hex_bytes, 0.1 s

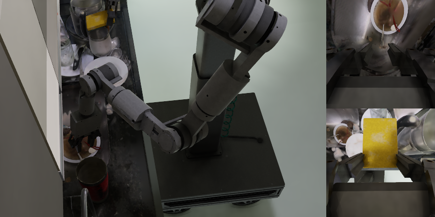R -213 1062 1226, -25 97 -5, -17 1 99, 64. L -277 1228 743, -18 98 1, 82 14 55, 34. Base. Camera 1429, 0 81 59, 100 0 0

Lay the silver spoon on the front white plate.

8008008008008008002FB80B7F48467F67FD804853800800800
